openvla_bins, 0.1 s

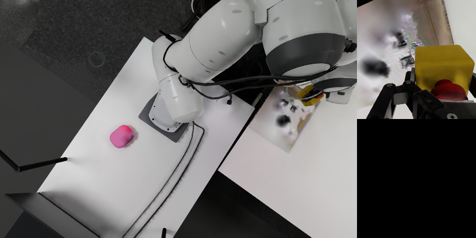R 565 -103 900, 9 20 98, 84 -54 4, 72. Camera 954, 0 -7 -100

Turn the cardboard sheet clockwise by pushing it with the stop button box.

129 119 129 128 127 119 92
